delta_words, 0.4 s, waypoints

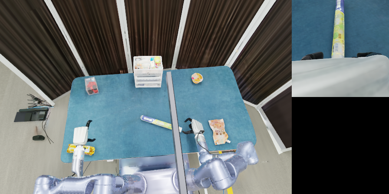R 252 1167 358, -73 65 23, 30 0 95, 64, tips -5 84 127, -14 137 140, -22 84 85, -38 77 76, -54 79 68. L -348 1059 303, 38 78 50, -15 -48 86, 103, tips -5 65 140, 3 155 141, 19 82 84, 32 76 70, 49 80 63. Camera 1256, -1 89 45, 100 1 0

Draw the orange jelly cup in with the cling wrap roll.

R left 21 down 44 away 2 tipnear 4 cw 1 tipleft 4 open 1
